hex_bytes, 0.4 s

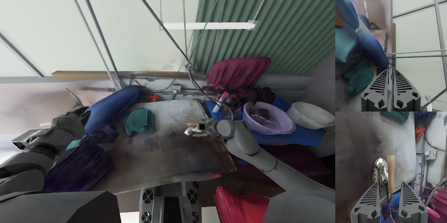R 266 596 397, 0 82 58, 1 -58 82, 79. L -387 328 307, -24 30 92, 0 -95 31, 17. Base. Head 0 47. Camera 755, 0 74 67, 100 0 0

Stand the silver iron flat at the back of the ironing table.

8207D1A8F7F985A7965E0800800800800800800DA7800800800800800
